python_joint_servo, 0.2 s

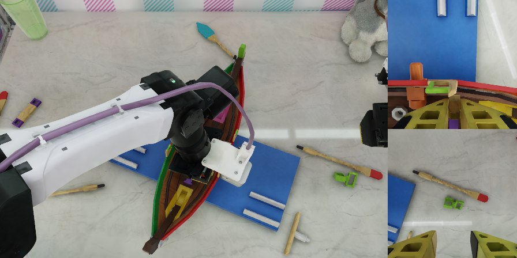R joints 0 78 72 -70 0 0, 272 -306 187, 24 0 -97, 0 -100 0, 29. L joints -47 111 87 -59 14 66, 241 -6 98, -10 -25 -96, -92 40 -1, 9. Camera 12 2 714, 46 3 -89, 1 -100 -2
right.servo_j([0.003, 1.356, 1.256, -1.227, 0.000, 0.001])
right.gripper.move(0.029)
left.servo_j([-0.820, 1.930, 1.520, -1.037, 0.242, 1.151])
left.gripper.move(0.009)

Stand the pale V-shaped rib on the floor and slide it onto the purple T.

right.gripper.move(0.030)
left.servo_j([-0.823, 1.935, 1.514, -1.033, 0.229, 1.140])
left.gripper.move(0.000)
